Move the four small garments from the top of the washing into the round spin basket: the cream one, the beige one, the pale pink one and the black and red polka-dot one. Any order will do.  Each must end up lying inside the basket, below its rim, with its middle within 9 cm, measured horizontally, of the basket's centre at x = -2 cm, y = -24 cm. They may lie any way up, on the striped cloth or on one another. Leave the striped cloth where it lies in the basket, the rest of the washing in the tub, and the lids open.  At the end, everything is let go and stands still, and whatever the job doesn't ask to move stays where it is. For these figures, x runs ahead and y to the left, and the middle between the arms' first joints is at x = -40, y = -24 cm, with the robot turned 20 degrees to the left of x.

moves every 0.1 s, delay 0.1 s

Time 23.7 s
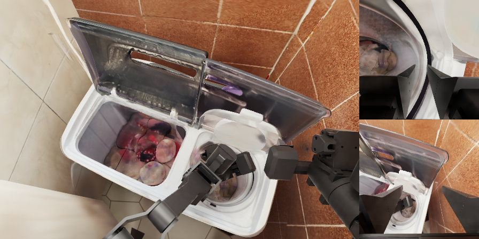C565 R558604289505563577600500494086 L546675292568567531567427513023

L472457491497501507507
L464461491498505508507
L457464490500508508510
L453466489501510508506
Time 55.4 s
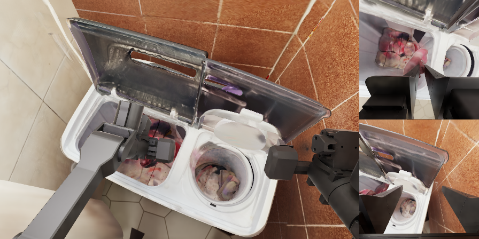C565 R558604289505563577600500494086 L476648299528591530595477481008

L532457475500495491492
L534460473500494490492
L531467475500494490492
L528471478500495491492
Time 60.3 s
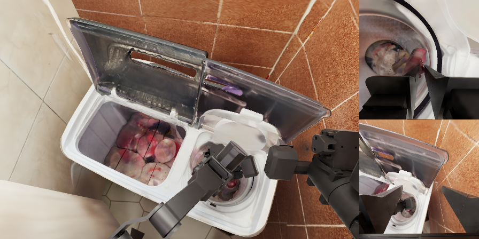C565 R558604289505563577600500494086 L543682290552581526583445507008

L513504505508502490492
L506507504504500491492
L500512503499498493492
L498514502497497493492
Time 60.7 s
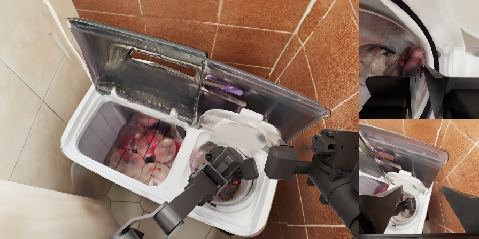C565 R558604289505563577600500494086 L546686292563571532575434502008

L498514502497497493492
L498512502498498493492
L499513502497497497492
L501513501497496500492
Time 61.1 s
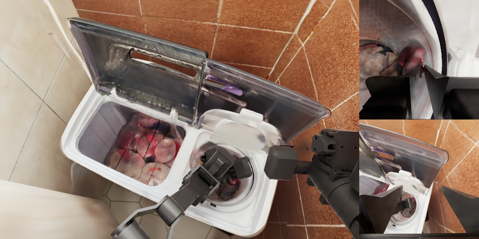C565 R558604289505563577600500494086 L545691293567567532569428507008

L502513501497496502492
L502511500497496501492
L502510500497497501492
L501510501497497501492
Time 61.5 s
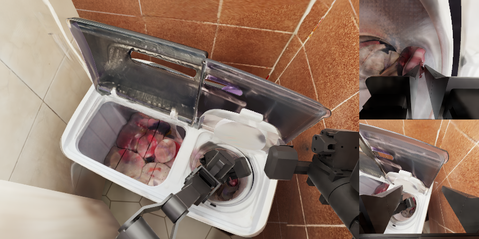C565 R558604289505563577600500494086 L546696293563570532570430515008

L502507501498497501492
L501506501497497501492
L501507501497497500492
L502507501498497500492
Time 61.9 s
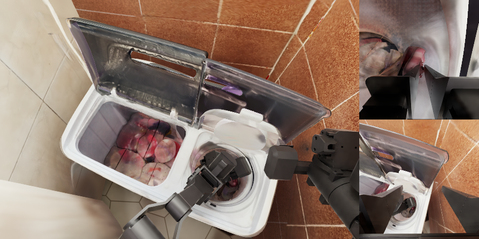C565 R558604289505563577600500494086 L546699293561572532570432519008

L501506500498498500492
L501505499498498500492
L501504501
L501505500499498500492
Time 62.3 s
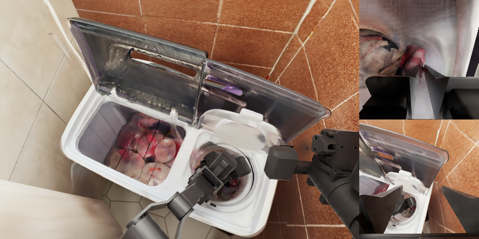C565 R558604289505563577600500494086 L547701293560573532570432523008

L501505501499498499492
L501505501498498499492
L501505500498498500492
L501504500498498500492
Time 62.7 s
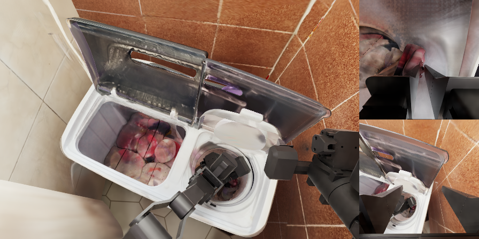C565 R558604289505563577600500494086 L547703293560573533569432526008

L501505499
L501505500499498500492
L500505500498498500492
L501503501
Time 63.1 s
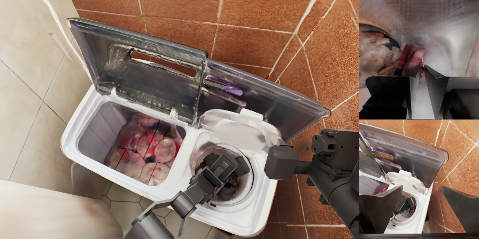C565 R558604289505563577600500494086 L547705293559574533568433529008

hold
hold
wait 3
L501500499500499500514
L500501499500499500512
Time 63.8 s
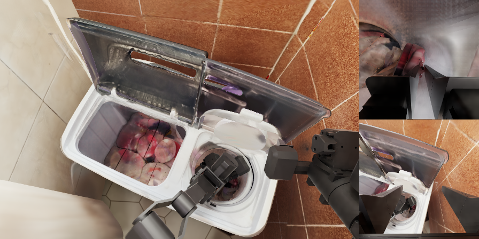C565 R558604289505563577600500494086 L547705294559574533568433530008

L500500500500500500511
hold
hold
hold
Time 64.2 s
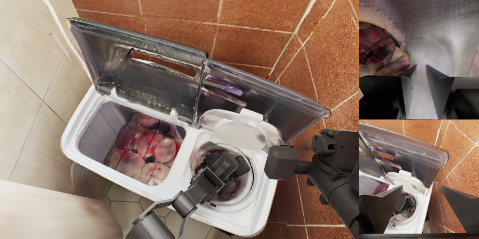C565 R558604289505563577600500494086 L547705294559574533567433531018

hold
L499489499504505502500
L498480497507511504500
L496471498509513500500
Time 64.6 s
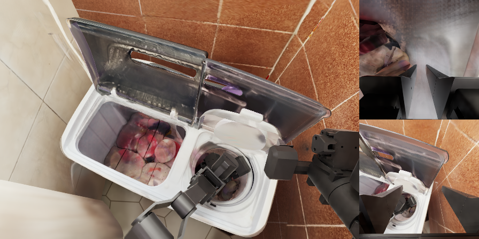C565 R558604289505563577600500494086 L547703293559574532570433526018

L493469499509511495500
L496467499506506493500
L501465498503502493500
L503461498499500496500
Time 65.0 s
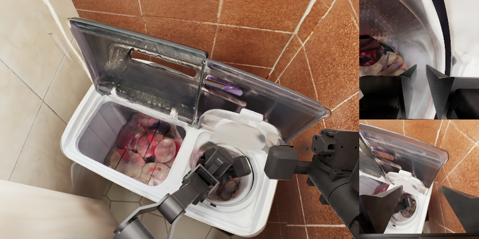C565 R558604289505563577600500494086 L546688293568566532567426510018

L501459498497499499500
L492457497496498503500
L484455494497497505500
L472458494500499506508
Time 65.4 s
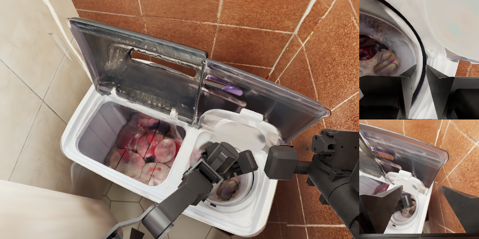C565 R558604289505563577600500494086 L544671292566569531568428514018

L465462494502503506508
L457466493505506507511
L454467492507508508505
L452468493508508508511
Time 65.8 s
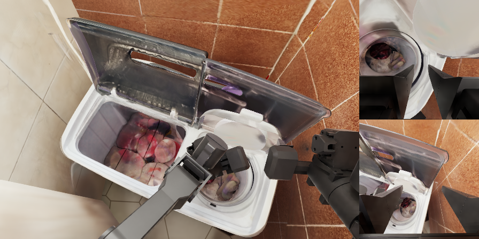C565 R558604289505563577600500494086 L528656289561573532575434506032

L453468493507508508507
L453468493507508507511
L452468493507508508506
L452468493508509508511
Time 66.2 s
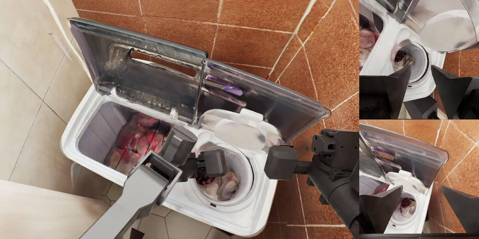C565 R558604289505563577600500494086 L508643287557576532581443491045

L452468493508509508506
L458471494507507506509
L463475494505506506505
L476482496504504504506
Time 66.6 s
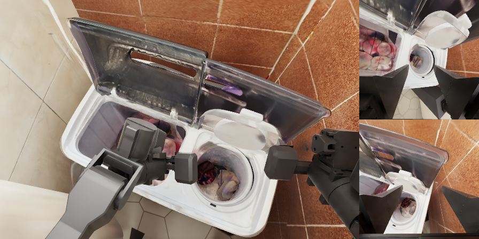C565 R558604289505563577600500494086 L491631285553578534585452478056

L484488497503503503500
L493495499
L497498500
hold
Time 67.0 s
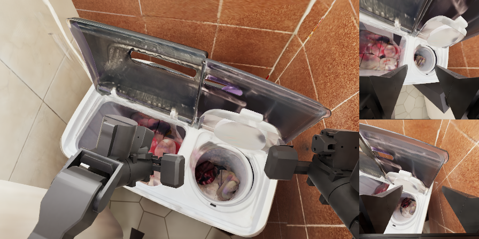C565 R558604289505563577600500494086 L487628284552578535585455474057

hold
L501502502
L499510510500501501500
L497521521500501504500
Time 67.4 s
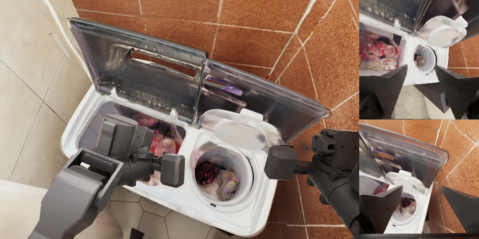C565 R558604289505563577600500494086 L487629286552578534585455474057

L494531531500502506500
L491541538500502508500
L487552542500503510500
L483563543500503511500
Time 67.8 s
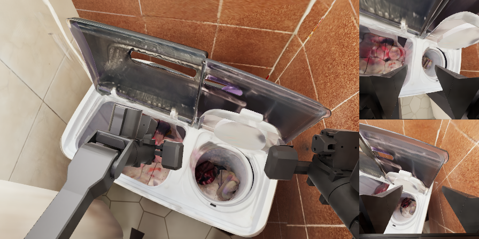C565 R558604289505563577600500494086 L483645300544584532589464471057

L479571541499504511500
L475578537498504511500
L471583531498505511500
L469586523498505510500
